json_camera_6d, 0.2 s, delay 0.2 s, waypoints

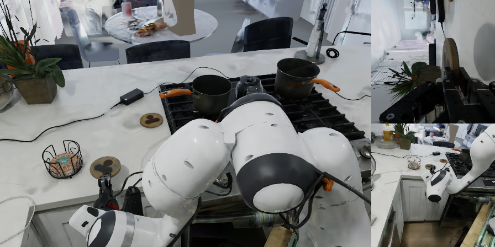R -247 169 909, -19 -55 81, 0 83 56, 10. Camera 767, 1 -79 -62
{"arm": {"position": [-0.247, 0.169, 0.909], "rotation": [0.982, -0.109, 0.155, 0.003, 0.828, 0.561], "gripper": 0.010}}

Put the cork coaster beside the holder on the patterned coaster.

{"arm": {"position": [-0.280, 0.123, 0.897], "rotation": [0.962, -0.173, 0.211, 0.047, 0.867, 0.496], "gripper": 0.000}}
